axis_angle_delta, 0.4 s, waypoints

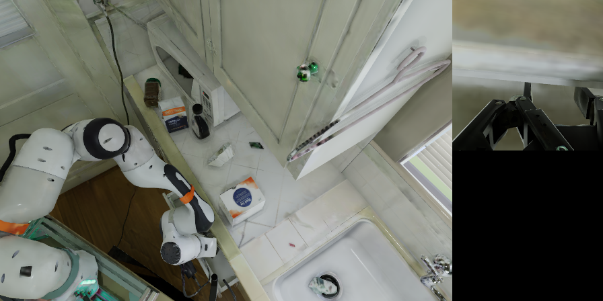R 334 -279 -160, 39 -14 -91, 35 94 0, 47. Camera 182 -440 1084, 39 23 -89, 50 -87 0

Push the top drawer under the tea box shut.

position: -4.2 2.6 9.2; rotation: -0.03 0.97 -0.23 1.8; gripper: 4.7
